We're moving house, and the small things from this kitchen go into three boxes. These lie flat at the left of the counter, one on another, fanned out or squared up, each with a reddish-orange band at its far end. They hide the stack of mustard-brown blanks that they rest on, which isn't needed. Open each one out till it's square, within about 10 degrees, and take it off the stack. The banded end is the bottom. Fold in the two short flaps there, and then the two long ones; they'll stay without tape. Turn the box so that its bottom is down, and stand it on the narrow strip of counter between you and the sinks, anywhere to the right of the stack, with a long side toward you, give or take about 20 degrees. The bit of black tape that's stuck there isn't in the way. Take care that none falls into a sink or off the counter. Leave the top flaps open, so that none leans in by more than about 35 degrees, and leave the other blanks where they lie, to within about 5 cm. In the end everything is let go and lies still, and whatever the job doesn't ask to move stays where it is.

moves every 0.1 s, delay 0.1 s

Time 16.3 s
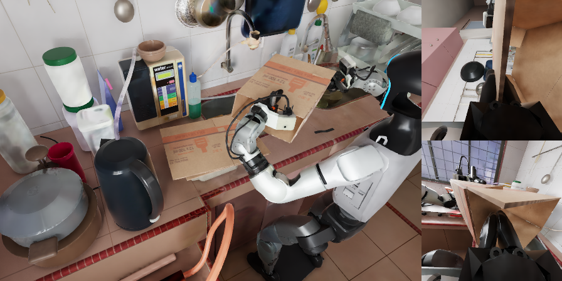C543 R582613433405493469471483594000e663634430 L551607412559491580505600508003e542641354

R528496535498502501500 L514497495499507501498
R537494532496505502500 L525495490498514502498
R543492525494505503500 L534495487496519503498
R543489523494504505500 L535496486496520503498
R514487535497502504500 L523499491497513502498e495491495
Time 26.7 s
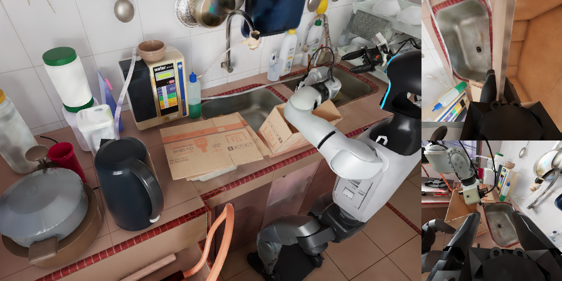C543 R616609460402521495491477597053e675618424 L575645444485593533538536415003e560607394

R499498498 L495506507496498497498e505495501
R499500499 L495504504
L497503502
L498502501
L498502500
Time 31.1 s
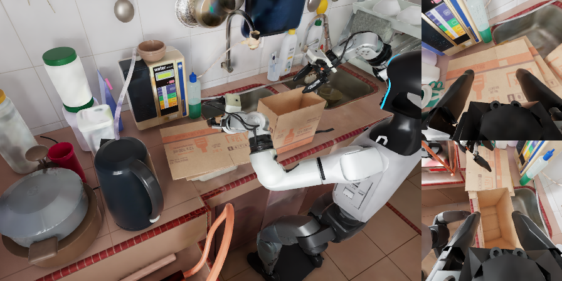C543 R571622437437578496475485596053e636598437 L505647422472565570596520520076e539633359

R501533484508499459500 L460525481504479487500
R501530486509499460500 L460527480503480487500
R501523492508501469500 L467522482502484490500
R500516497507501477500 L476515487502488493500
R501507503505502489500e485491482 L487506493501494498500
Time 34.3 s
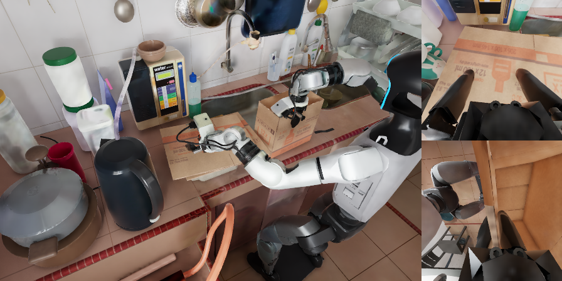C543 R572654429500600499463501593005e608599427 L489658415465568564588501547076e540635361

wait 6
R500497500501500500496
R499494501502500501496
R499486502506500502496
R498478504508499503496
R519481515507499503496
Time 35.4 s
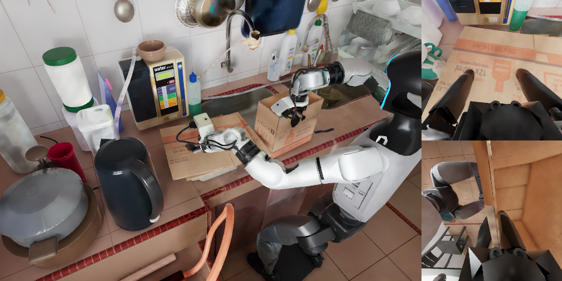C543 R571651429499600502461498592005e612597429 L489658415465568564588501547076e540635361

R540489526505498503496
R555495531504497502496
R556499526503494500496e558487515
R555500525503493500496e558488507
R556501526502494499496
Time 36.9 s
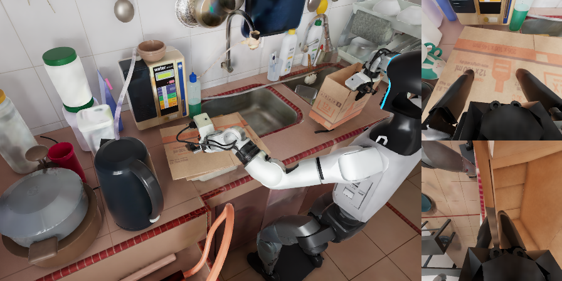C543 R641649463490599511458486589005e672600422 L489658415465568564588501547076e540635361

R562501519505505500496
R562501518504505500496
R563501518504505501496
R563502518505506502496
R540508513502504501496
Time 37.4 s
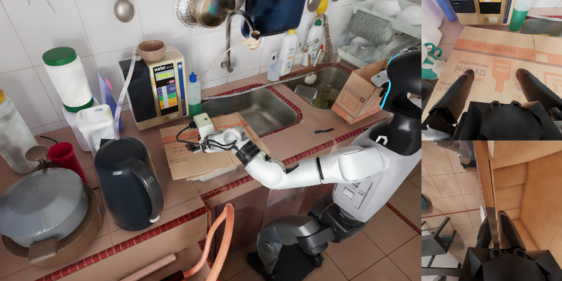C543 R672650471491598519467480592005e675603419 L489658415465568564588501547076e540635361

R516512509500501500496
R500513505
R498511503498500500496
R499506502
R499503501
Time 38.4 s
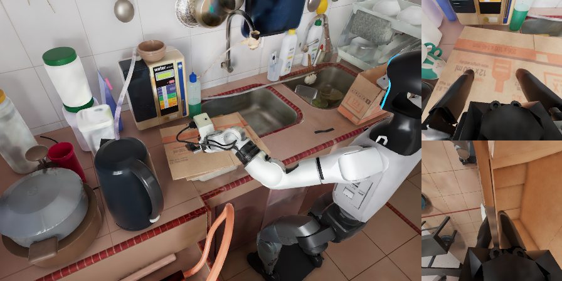C543 R675654474492598517467481592005e671602423 L489658415465568564588501547076e540635361

hold
R501500501501501501514
R500499501502501501506
R500499502503501502522
R499499502503500501516
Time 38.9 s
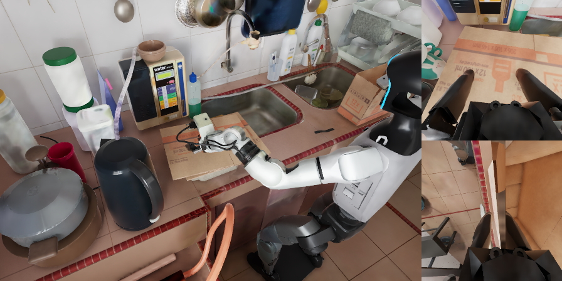C543 R675654474490598519468479592018e672602423 L489658415465568564588501547076e540635361

R500499503503501502530
R500499503503501502520
R498494504505501503526
R498489504507501503517
R496472503512500505511
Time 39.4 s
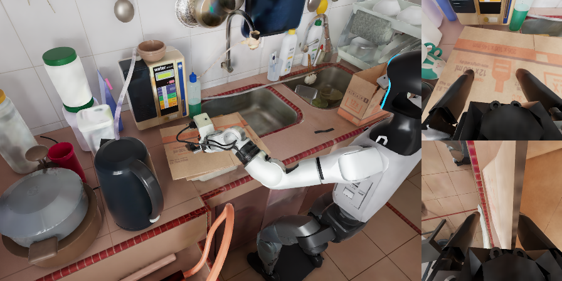C543 R675653476487596526470472591062e674602421 L489658415465568564588501547076e540635361

R494458502515499506500
R488442502516499506500
R483435502515499504500e507497485
R466443504512501502491e502492493
R450455506509503502491
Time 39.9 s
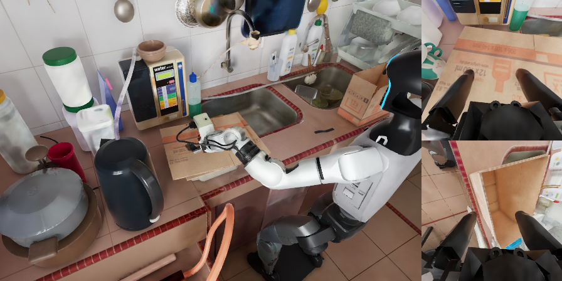C543 R671633476482589543475454585061e677603415 L489658415465568564588501547076e540635361

R430471510506504501481
R424486511503507498486
R421495511501509497479
R424498510501511499486
R428502503500511503483
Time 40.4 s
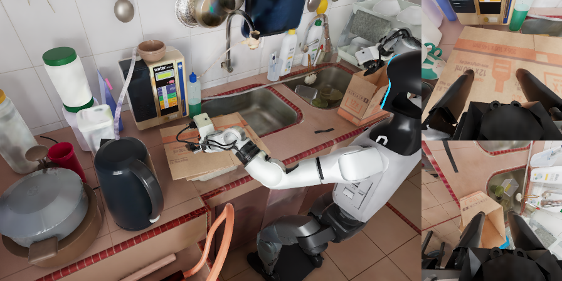C543 R637627481487588546479452585030e668599424 L489658415465568564588501547076e540635361

R431506497499510508489
R434513485496509515489
R434517478495508520494
R435519470493506525493
R433519466493505527495
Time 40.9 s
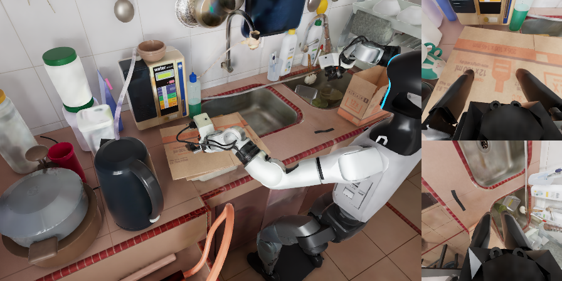C543 R607637475476588541498458591013e651601436 L489658414465568564588501547076e540635361

R432516464494504529495e472548518
R430513464495504530500e465561514
R432506469497505532500
R435502473497507532500
R437507471495508529500
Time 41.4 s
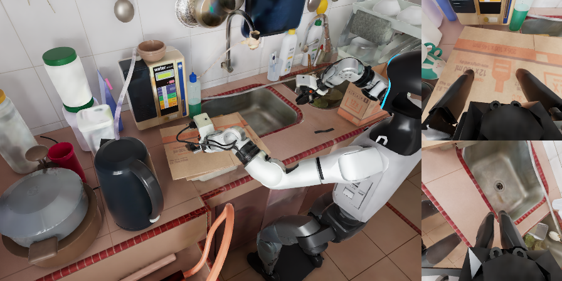C543 R580651458449580531514473595007e638622439 L489658414465568564588501547076e540635361

R439510471494510526500
R445512470492515520493
R450514469491519515493
R463511477492518509500e473519471
R476507487495516505500e486507484
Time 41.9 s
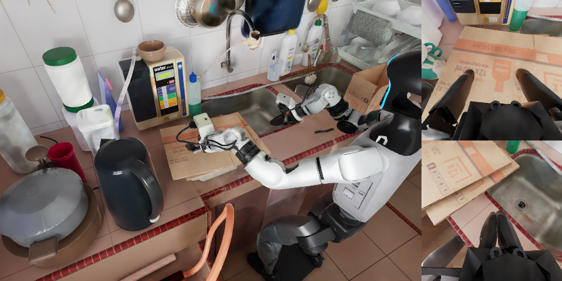C543 R553662440433568529538498592000e620644426 L489658414465568564588501547076e540635361

R487501495499508503500
R491495494500502504500
R496492500503500503500
R497491501503500503500
R497491501503499502500
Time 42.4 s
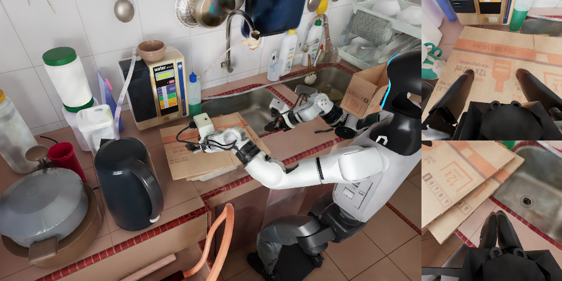C543 R551664438435569533546501589000e617646423 L489658414465568564588501547076e540635361

R497491500503499503500
R497492500502499502500
R498494500
R499497501
hold
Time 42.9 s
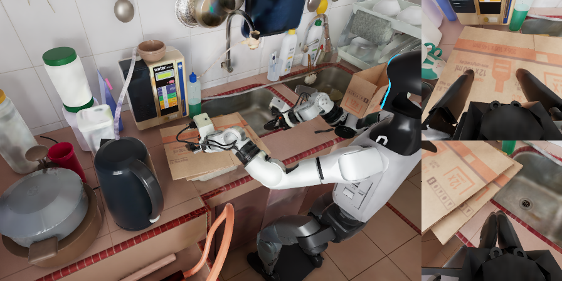C543 R550662438433567533545501589000e617646423 L489658414465568564588501547076e540635361

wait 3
L500507500
L501514500500501499500
L501518500
L500518499
L500511500
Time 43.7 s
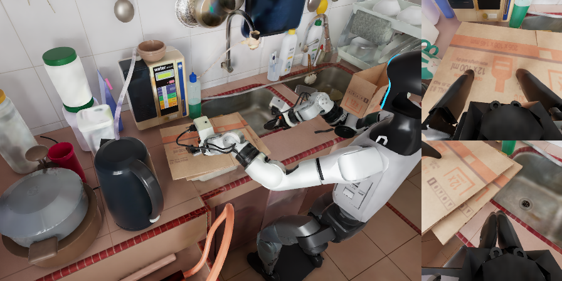C543 R550662438433567533545501589000e617646423 L490663415466568565589500546076e541637361

L500506500
L507504499500496500500
L514504499500493500500
L520503499500490499500
L523504500500490497500
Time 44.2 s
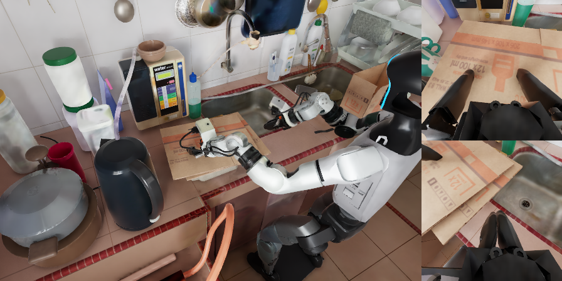C543 R550662438433567533545501589000e617646423 L492663414460567563585502552076e543641361

L523504499500490497500
L522504497499490498500
L515503496499494499500
L507503496498497499500
L500490495498500500500
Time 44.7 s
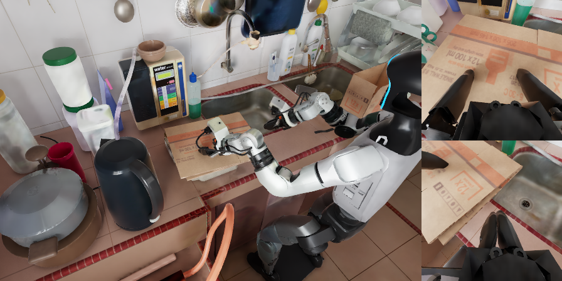C543 R550662438433567533545501589000e617646423 L499663415455567559580500560076e546646362

L498476496
L484478485505503496500
L473490476512505492500
L463500468517505489500
L462500470519506489500
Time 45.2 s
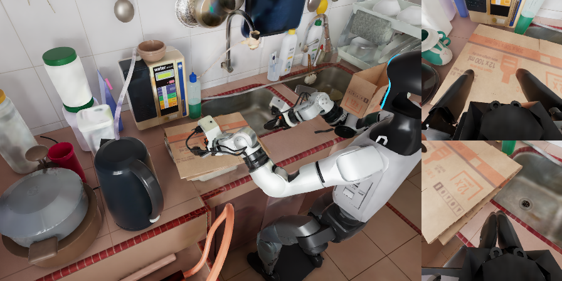C543 R550662438433567533545501589000e617646423 L490656406460564566581490558076e541639357

L470500476516505491500
L478502481511503493500
L492504492506502496500
L496505495
L500504498
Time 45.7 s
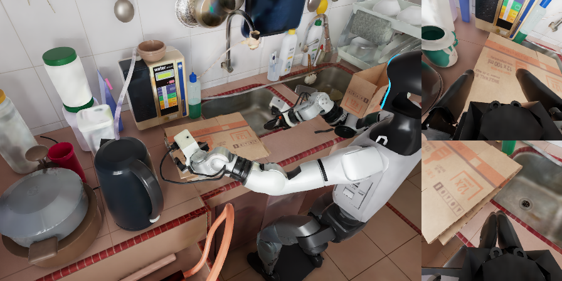C543 R550662438433567533545501589000e617646423 L481656400469555577582474552076e538632353

L501504498
L501502499
hold
hold
hold
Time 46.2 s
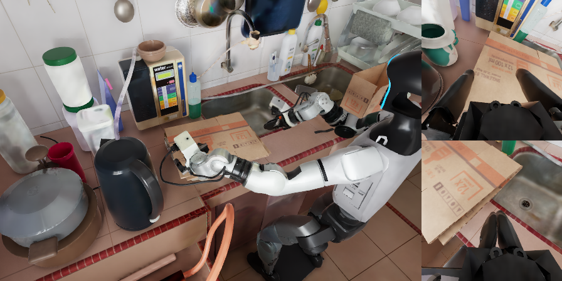C543 R550662438433567533545501589000e617646423 L481656399469555577581474552076e538632353

L497503492500500501500
L493505485501499502500
L493513483502498502500
L494521485502497502500
L504515492502497501500
L512506499502497501500
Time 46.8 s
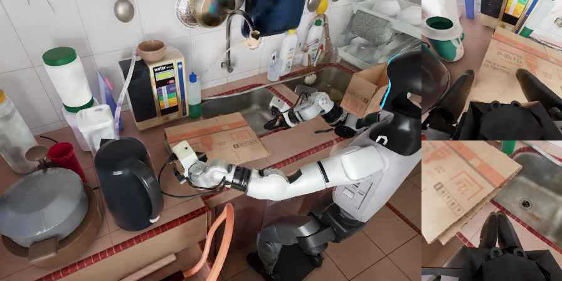C543 R550662438433567533545501589000e617646423 L479663393466555576581476554076e540635350

L517496501503495501500
L517491500503493501500
L516491497503492500500
L516492495503491500500
L510494496502494500500
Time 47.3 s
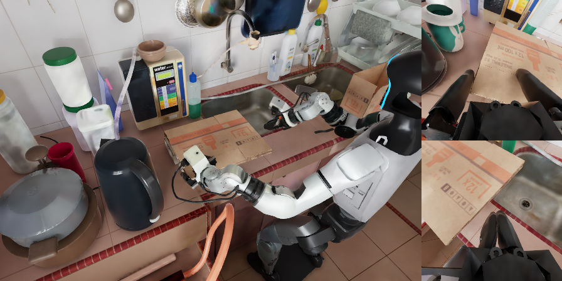C543 R550662438433567533545501589000e617646423 L487663392458554573576476561076e544643345

L505495497502497500500
L490491507500503499500
L479487516498508498500
L478490516497509497500
L484502509496507496500
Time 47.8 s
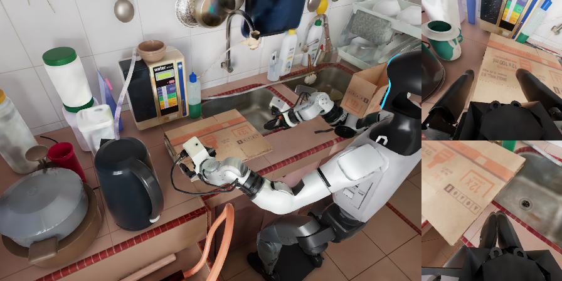C543 R550662438433567533545501589000e617646423 L483655397462552577580475555076e542640347

L493509502496504497500
L497508499497501498500
L499506497
hold
hold
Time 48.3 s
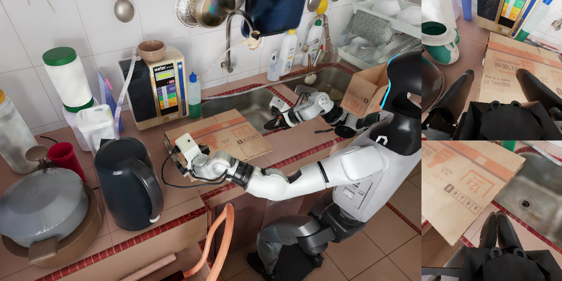C543 R550662438433567533545501589000e617646423 L481658398467555576581475553076e539634351

hold
hold
hold
R497504504500497500500 L499498509500502500500
R493509509500494500500 L499498519500505499500
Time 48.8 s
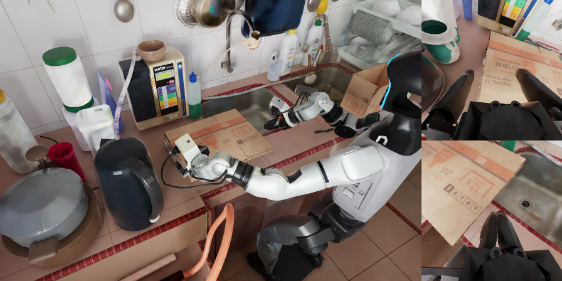C543 R550662438433567532544501590000e617645423 L481657399467555577581475553076e539633352

R489519506501495500500 L500510517499504499500
R486526499501497500500 L503526508497502498500
R486519495 L505523503
R489510494 L503511502
R494503496 L508505504
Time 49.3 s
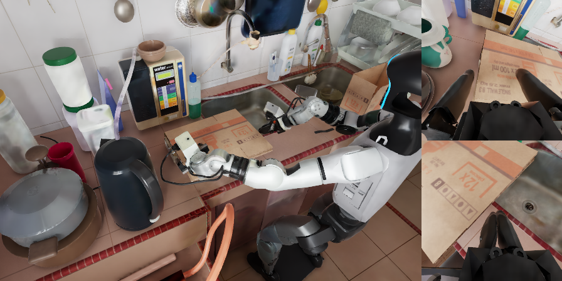C543 R546669440432567530540500592000e618644425 L481661403470556577582475550076e538632356

R496500498 L513502507
R497499499 L516499511
R497499499 L515495512
R497499498 L513496511
R496498496 L513498510503502499500
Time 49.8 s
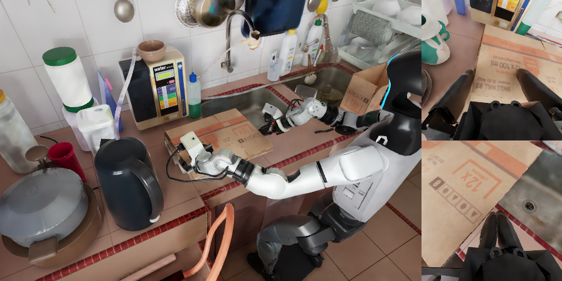C543 R545670440433567532541498591000e617644425 L484662404467558575582478553077e540637354

R496498495 L511500509503503498500
R496498495 L510501508503503497500
R496498495 L509502508503503496500
R497499495 L509502508503503496500
R497499495 L509502508503503496500
R497499495 L509502508503503496500
R497499495 L509502508503503496500
R497499495 L509502508503503496500
R498499495 L512498509503504496500
R498499495 L514494511504505496500
R497499495 L518487513505507496500
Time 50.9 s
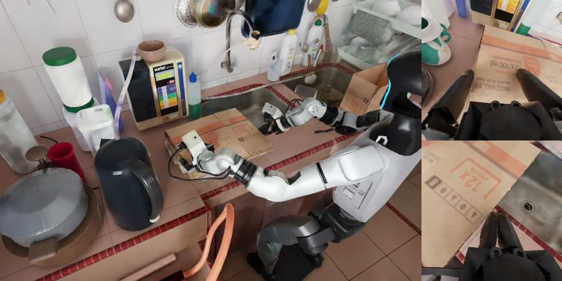C543 R545670441433567532542498591000e617644425 L485660404466557575582479553077e540638353

R498499495 L521483515506508495500
R498497495499495504500 L524476516507509495500
R498495494499491507500 L526472517507510496500
R496491492501485512500 L528468517507510497500
R494487490502482517500 L529468516507510498500
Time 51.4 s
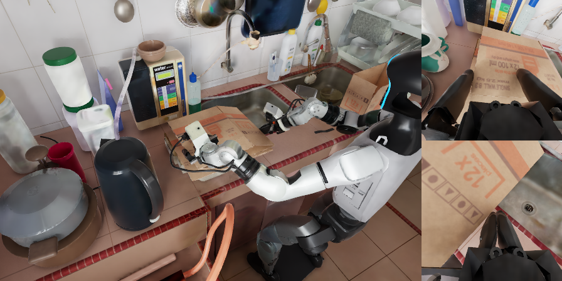C543 R546670441428564527535499594000e620644426 L488649407469553579585478548078e540636352

R489483488503479521500 L532470516507510498500
R485481487503477524500 L534473515506510499500
R483484488503482519500 L535479515505509500500
R485490494502489513500 L533483514505507502500
R491496501502497506500 L522491509503504501500
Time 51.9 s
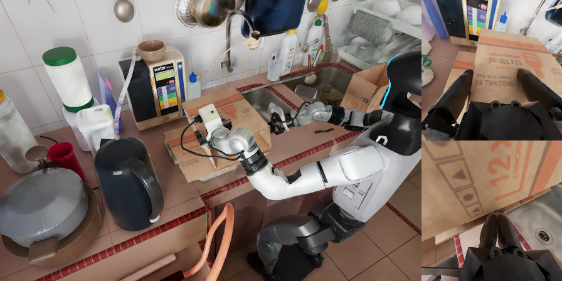C543 R540664434409541503505504600000e626645429 L501638413479546586591476535078e540637353

R496498504 L512496504
R510486508 L503486492507496510500
R520473511 L502473485513493521500
R527463510502501503500 L510469478514497530491
R528464509503500504500 L516469476510502535491
